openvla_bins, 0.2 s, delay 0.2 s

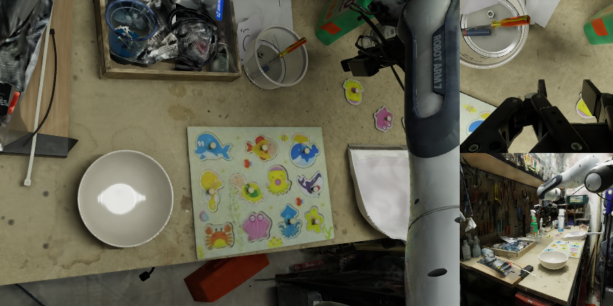R 229 -169 834, -49 -2 87, 77 -48 42, 44. Camera 715, 48 -14 -87

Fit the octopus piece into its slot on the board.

140 138 159 125 124 154 127
